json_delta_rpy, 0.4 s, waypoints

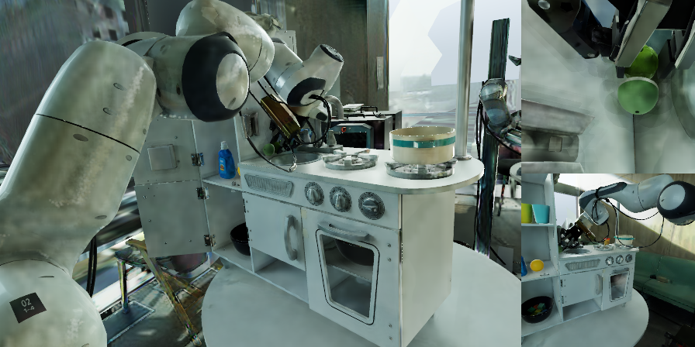R 770 210 28, 20 68 -70, -13 -69 -71, 36. Camera -65 -387 204, 75 61 -24, 60 -79 -10

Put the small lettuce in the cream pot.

{"arm": {"position": {"x": -53.5, "y": -136.5, "z": 91.3}, "rotation": {"roll": -15.3, "pitch": -5.0, "yaw": -5.1}, "grip": 0.00}}
